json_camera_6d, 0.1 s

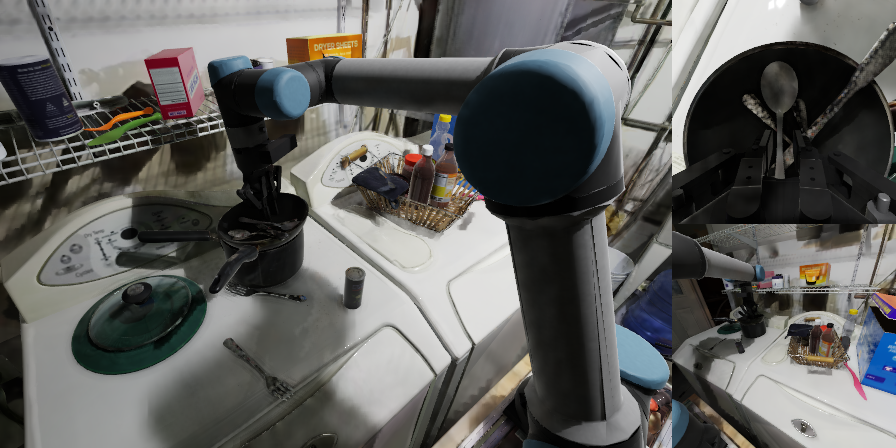R -147 -31 739, 13 84 53, -41 53 -74, 21. Camera 561, 2 -81 -59
{"arm": {"position": [-0.147, -0.031, 0.739], "rotation": [0.903, 0.118, -0.414, -0.409, 0.533, -0.740], "gripper": 0.021}}

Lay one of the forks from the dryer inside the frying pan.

{"arm": {"position": [-0.145, -0.032, 0.674], "rotation": [0.878, 0.231, -0.420, -0.476, 0.518, -0.711], "gripper": 0.021}}
